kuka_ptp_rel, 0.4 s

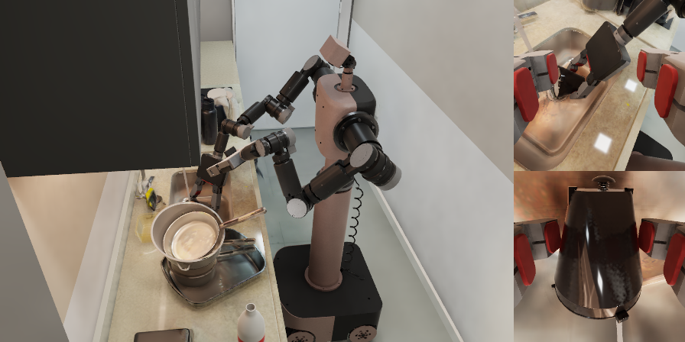R joints -45 110 -143 36 25 -52 1, 590 -67 -137, 33 34 -88, -71 70 1, 89. L joints -132 -99 122 -113 -39 98 -11, 484 25 180, 31 -73 -61, -83 -52 20, 104. Camera 510 1557 1190, -9 -82 -56, -99 11 0

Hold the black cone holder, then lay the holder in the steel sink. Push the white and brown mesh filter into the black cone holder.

R: PTP_REL {A1 -0.84, A2 -2.21, A3 0.04, A4 7.33, A5 -0.49, A6 -4.48, A7 1.71}
R: GRIP(106.0)
L: GRIP(105.9)
